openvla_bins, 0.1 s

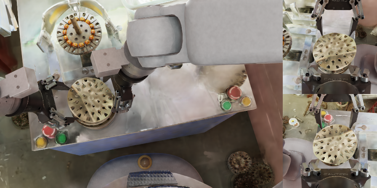R -82 5 734, -36 32 88, -28 -93 23, 78. L -171 25 729, 42 8 90, 31 92 -23, 79. Camera 836, 0 -24 -97

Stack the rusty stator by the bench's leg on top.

127 129 128 128 128 128 192 127 128 128 127 128 128 191
